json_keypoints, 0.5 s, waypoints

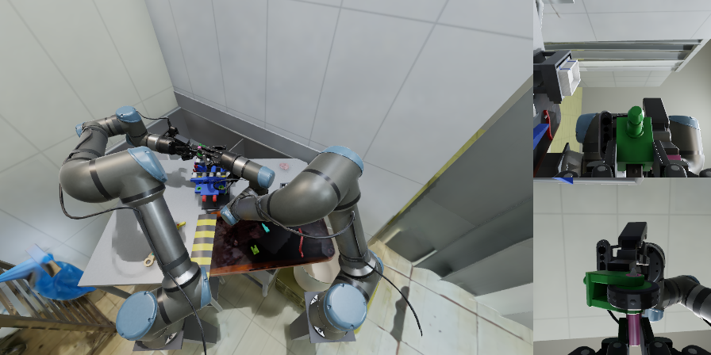R 554 180 347, 49 87 -1, -87 49 -1, 12. L 583 209 315, -25 -97 0, 1 -1 100, 32. Camera -92 -51 951, 63 -4 -77, -4 -100 2
{"right": {"points": [495.1, 76.1, 348.1, 568.4, 172.4, 347.6, 540.2, 188.4, 347.2]}, "left": {"points": [613.4, 324.7, 315.0, 583.3, 208.5, 340.3, 582.9, 208.8, 288.8]}}

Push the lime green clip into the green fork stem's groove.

{"right": {"points": [490.7, 68.2, 346.6, 572.6, 159.7, 345.7, 527.4, 185.4, 345.1]}, "left": {"points": [613.9, 324.6, 314.5, 583.6, 208.5, 324.1, 583.5, 208.6, 304.0]}}
